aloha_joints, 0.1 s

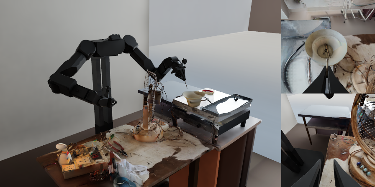R joints -39 55 57 -85 -23 70 -22, 328 -187 223, -18 92 -35, 98 19 1, 24. L joints 44 -22 -21 92 27 16 -77, 598 229 368, 76 -9 -65, -10 -99 2, 3. Camera 1717 -1164 904, -70 62 -34, 66 75 0
[0.761, -0.381, -0.365, 1.613, 0.477, 0.278, -1.339, 0.03, -0.685, 0.963, 0.991, -1.488, -0.401, 1.229, -0.392, 0.24]

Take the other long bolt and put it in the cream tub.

[0.912, -0.314, -0.427, 1.314, 0.448, 0.292, -1.296, 0.00, -0.689, 0.960, 0.998, -1.486, -0.412, 1.232, -0.389, 0.24]
